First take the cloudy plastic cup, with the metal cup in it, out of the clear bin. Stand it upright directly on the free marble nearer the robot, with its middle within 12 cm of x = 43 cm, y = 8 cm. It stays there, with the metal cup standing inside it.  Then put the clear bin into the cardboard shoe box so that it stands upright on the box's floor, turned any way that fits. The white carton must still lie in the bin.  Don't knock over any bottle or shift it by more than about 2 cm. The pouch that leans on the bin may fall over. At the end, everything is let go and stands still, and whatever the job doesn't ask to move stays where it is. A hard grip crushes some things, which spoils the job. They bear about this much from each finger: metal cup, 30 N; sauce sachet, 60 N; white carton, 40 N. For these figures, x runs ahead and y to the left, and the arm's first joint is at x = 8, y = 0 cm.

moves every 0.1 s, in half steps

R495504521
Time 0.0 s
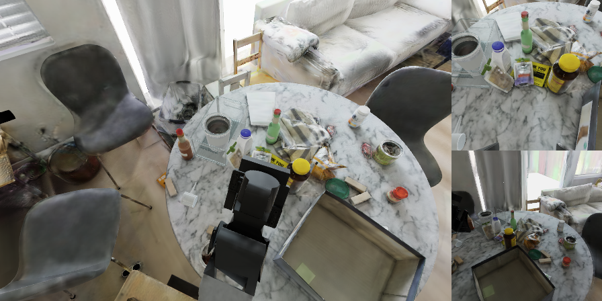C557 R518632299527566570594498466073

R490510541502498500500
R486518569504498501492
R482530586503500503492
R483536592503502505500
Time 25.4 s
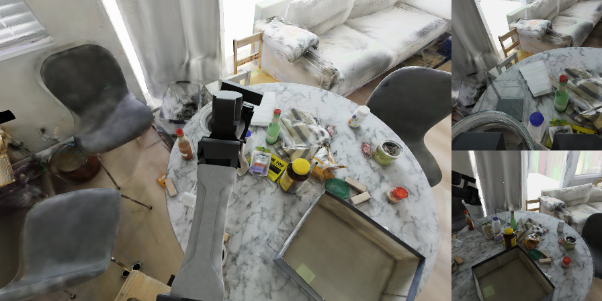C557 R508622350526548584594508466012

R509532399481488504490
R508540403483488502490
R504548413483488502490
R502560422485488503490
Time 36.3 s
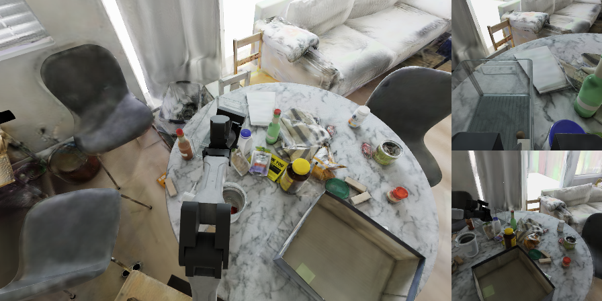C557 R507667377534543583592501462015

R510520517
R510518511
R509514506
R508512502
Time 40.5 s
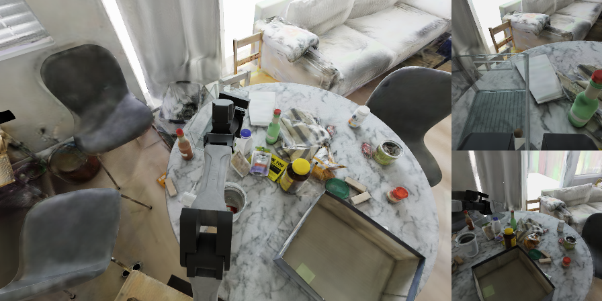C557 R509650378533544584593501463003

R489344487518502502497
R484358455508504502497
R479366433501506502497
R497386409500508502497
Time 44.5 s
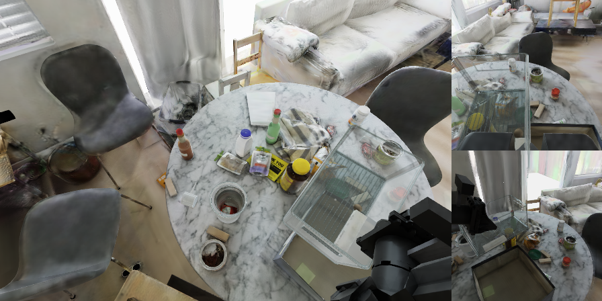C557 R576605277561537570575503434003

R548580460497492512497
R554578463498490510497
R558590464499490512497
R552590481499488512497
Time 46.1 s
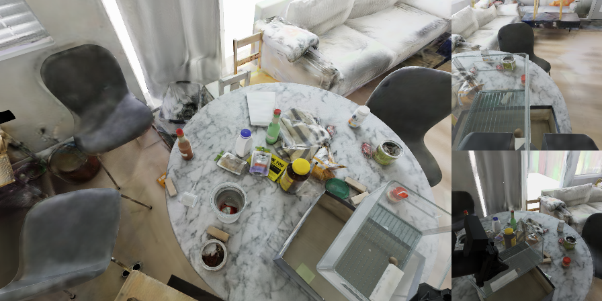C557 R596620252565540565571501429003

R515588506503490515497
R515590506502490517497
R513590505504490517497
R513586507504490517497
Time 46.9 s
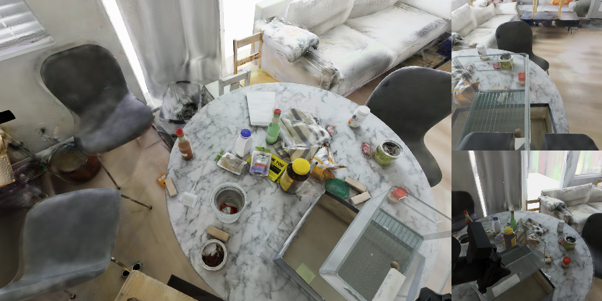C557 R598623251565540565571500429003

R503574515504490517497
R501568513504490517497
R500546508503494513497
R497518505503496505497
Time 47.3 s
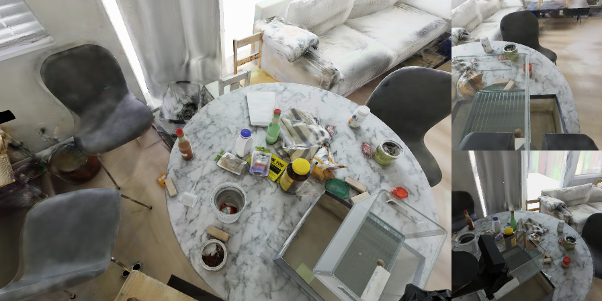C557 R599633252559544567573507432003

R497494503
R498486501
R498488500
R497492497
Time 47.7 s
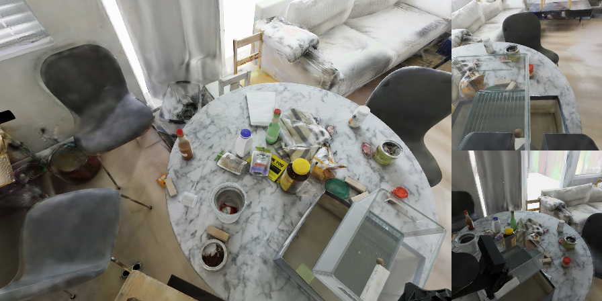C557 R599633253558543569574507433003

R497492497
R496494499
R496494499
R496494499
R496494499
R496494499
R498508500498500501497
R500522498
R501536496495500503497
R503548495493500504497
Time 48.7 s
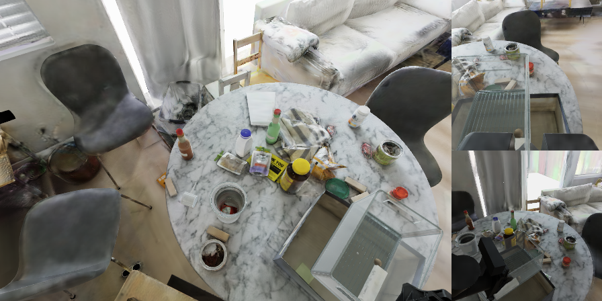C557 R598636252558544569574508433003

R510556494493500504497
R516562493491500502497
R522576493491500504497
R525590491490502506497
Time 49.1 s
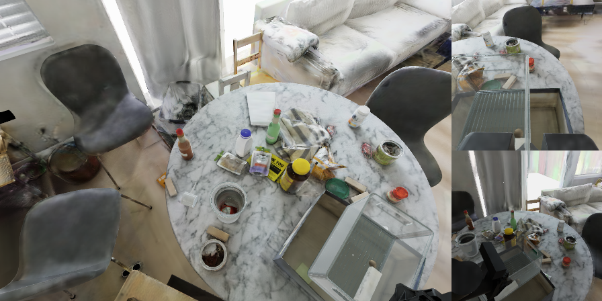C557 R598640252557545569574507433003

R525606491490502508497
R521616490490502508497
R518594492492502506497
R518584492493504503497
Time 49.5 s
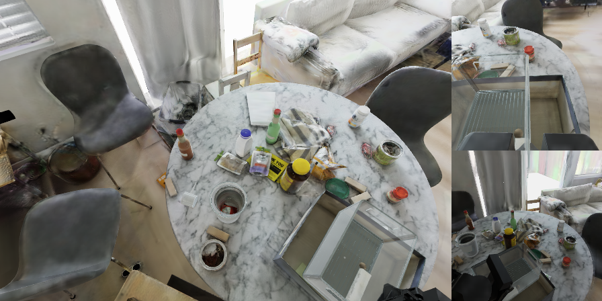C557 R598651252555548568575509434003

R520574492494504501497
R520572492494504499497
R518568492493504503497
R514566493495504503497
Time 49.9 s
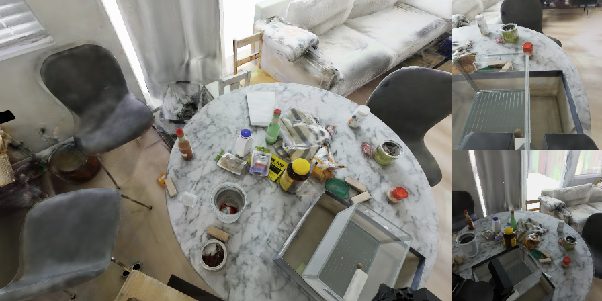C557 R599658252556548568575507434003

R512562493495504503497
R512560493495504503497
R512560493495504505497
R510554492494504507497
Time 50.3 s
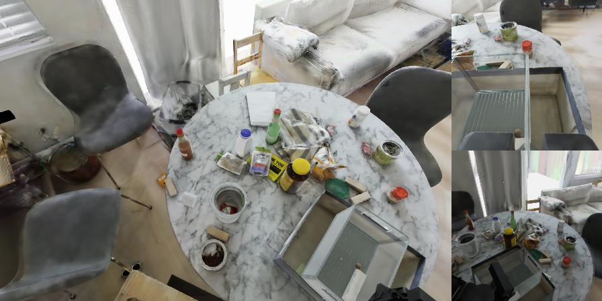C557 R599661252556547568575506434003

R508554492494504507497
R508556492494504507497
R508562494494504507497
R506560493494504507497
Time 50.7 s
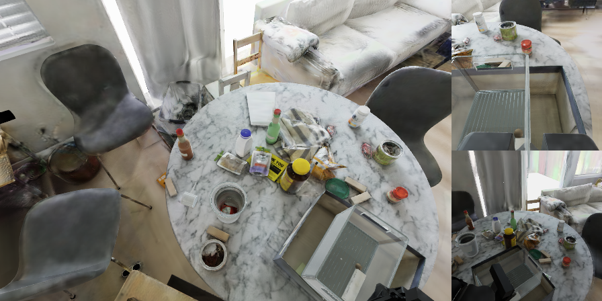C557 R600662252556547568575506434003

R504554493494504507497
R504546493494504507497
R508540494494504507497
R508540492494504507497
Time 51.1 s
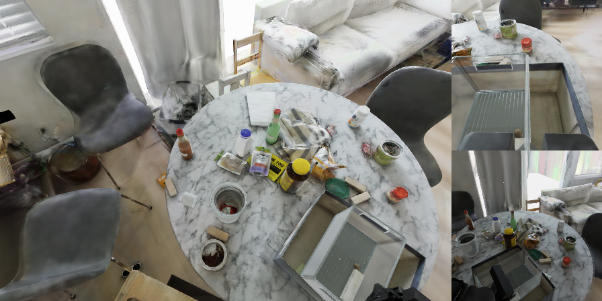C557 R600664252556547568575506434003

R506540491494504507497
R506536493494504507497
R503522495495502503497
R503508497
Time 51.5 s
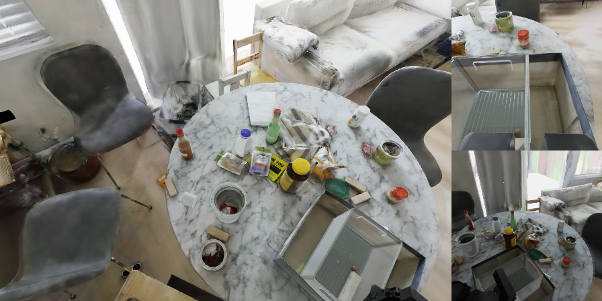C557 R600668251556550566574507433003

hold
hold
hold
hold
R500502500500500502523
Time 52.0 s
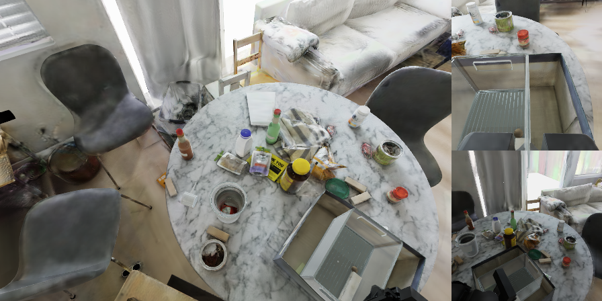C557 R600668251556550566574506433003

R500502500500500500523
R500502500500500502519
R496506499
R492510498499500506500
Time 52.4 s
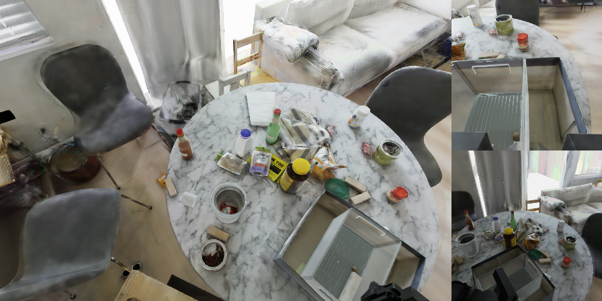C557 R601667251557548566574505433026

R492510498499500506500
R492510498499500506500
R492508498499500506500
R490490498
R493470496
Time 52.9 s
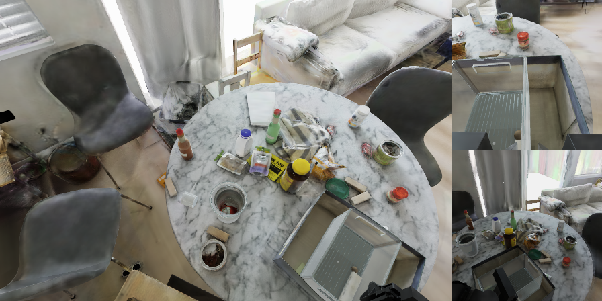C557 R601668251556549566574506433026

R491438494498500500500
R488412489495500495500
R478392480494500492500
R471378473493500488500
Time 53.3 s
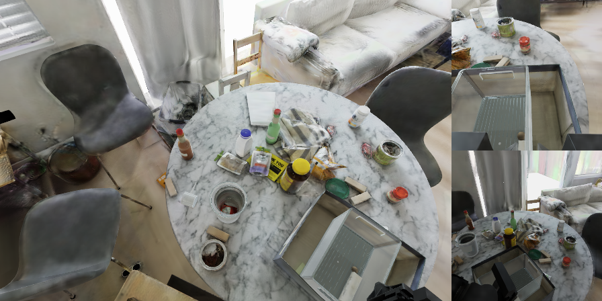C557 R600658250556550566574506433026

R472394469493500488500
R471420473492500492500
R475458482494500499500
R479482491
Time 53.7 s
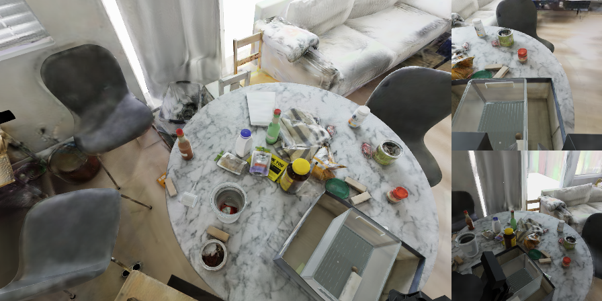C557 R598646247558549565574502432026

R483490494
R487486493
R491484494497500495500
R493482494496500493500
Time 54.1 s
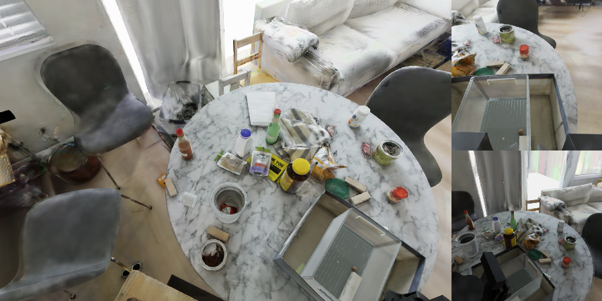C557 R597647247557551565574503432026

R495482495497500493500
R497486495497500495500
R499496496
R499504498
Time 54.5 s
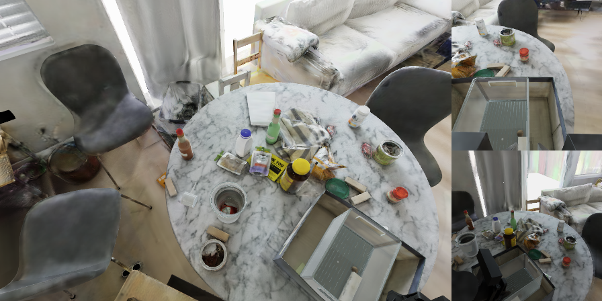C557 R597644247558549565574501433026

R500506498
R502504499
R502504499
R502504499
R502504499
R502504499
hold
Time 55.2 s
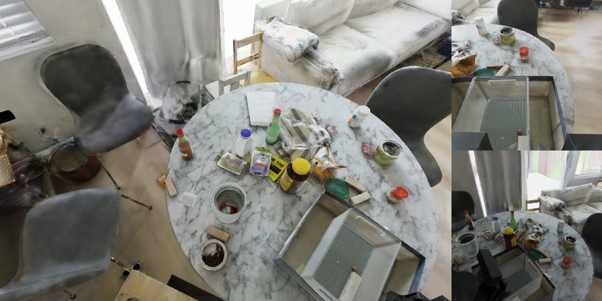C557 R596644246558550564574501433026

hold
hold
hold
hold
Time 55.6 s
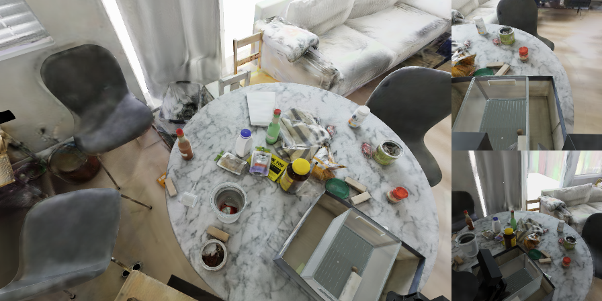C557 R596644246558550564574500433026

hold
hold
hold
hold
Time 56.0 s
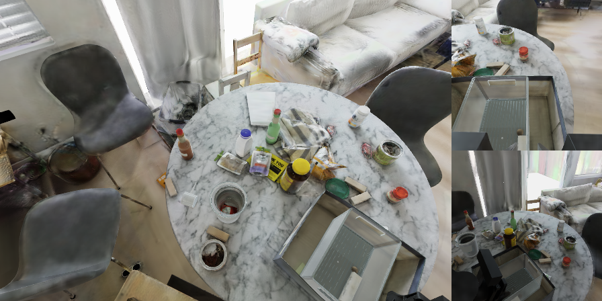C557 R596644246558550564574500433026

hold
hold
hold
hold
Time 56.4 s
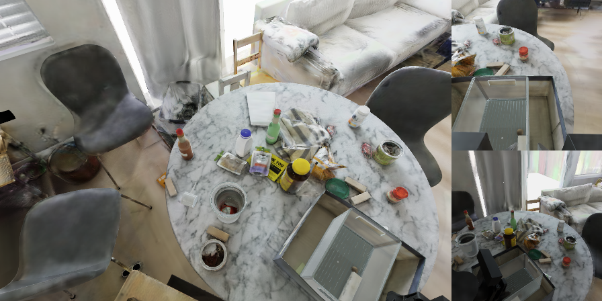C557 R596644246558550564574500433026

done
